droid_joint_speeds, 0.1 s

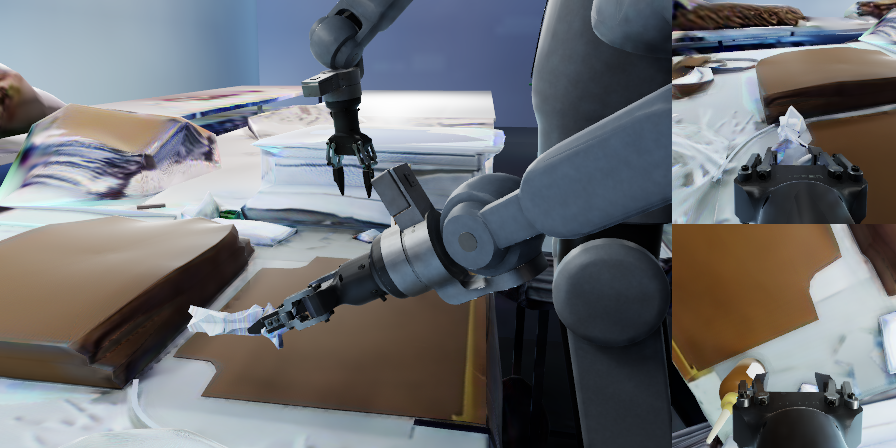R joints 71 72 -133 95 86 -36 -38, 447 -242 131, -10 -12 -99, 93 -36 -5, 63. L joints 135 -23 -60 -128 -62 -3 -19, 391 346 98, 86 -12 -50, -14 -99 -2, 39. Camera 101 989 398, 29 -92 -25, -95 -30 -1

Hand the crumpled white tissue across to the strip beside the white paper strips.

[-0.16, -0.05, -0.13, -0.13, 0.12, -0.15, 0.10, 0.38, -0.27, -0.02, 0.42, 0.25, -0.05, -0.28, -0.19, 1.00]
